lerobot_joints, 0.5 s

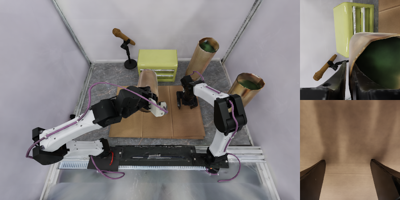R joints 21 110 75 -46 4 17, 326 -177 25, 17 1 -99, 7 -100 0, 75. L joints -60 65 71 -31 -20 65, 250 53 333, 72 -57 -40, -47 2 -88, 7. Camera -98 6 853, 49 7 -87, 8 -100 -3
{"right_j1.pos": 20.6, "right_j2.pos": 109.9, "right_j3.pos": 74.8, "right_j4.pos": -45.6, "right_j5.pos": 3.7, "right_j6.pos": 16.8, "right_grip.pos": 89, "left_j1.pos": -60.4, "left_j2.pos": 65.1, "left_j3.pos": 71.3, "left_j4.pos": -31.3, "left_j5.pos": -20.3, "left_j6.pos": 65.2, "left_grip.pos": 8}

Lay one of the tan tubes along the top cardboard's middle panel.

{"right_j1.pos": 20.5, "right_j2.pos": 110.4, "right_j3.pos": 73.7, "right_j4.pos": -44.1, "right_j5.pos": 4.1, "right_j6.pos": 16.7, "right_grip.pos": 90, "left_j1.pos": -61.3, "left_j2.pos": 64.1, "left_j3.pos": 66.7, "left_j4.pos": -20.7, "left_j5.pos": -18.4, "left_j6.pos": 70.6, "left_grip.pos": 0}
